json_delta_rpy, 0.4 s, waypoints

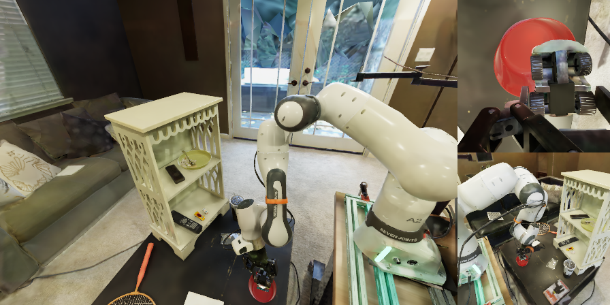R 333 150 119, -31 21 -93, -95 -5 31, 68. Camera 255 544 967, 40 -76 -52, -89 -44 -4

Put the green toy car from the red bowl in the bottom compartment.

{"arm": {"position": {"x": 66.1, "y": -41.3, "z": 16.5}, "rotation": {"roll": -13.8, "pitch": -2.0, "yaw": -21.2}, "grip": 0.33}}
